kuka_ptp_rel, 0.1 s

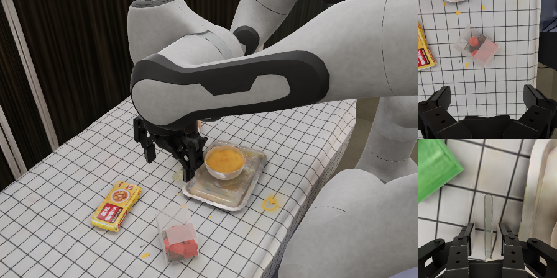R joints 12 28 10 -126 0 152 52, 506 -40 23, -5 7 -100, -98 -22 4, 28. L joints 0 -41 0 -154 1 113 46, 327 247 310, -1 1 -100, -100 3 1, 85. Camera -42 672 859, 42 -64 -65, -84 -55 0

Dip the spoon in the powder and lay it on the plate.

R: PTP_REL {A1 0.01, A2 0.10, A3 -0.02, A4 -0.08, A5 -0.01, A6 0.22, A7 0.00}
R: GRIP(28.0)
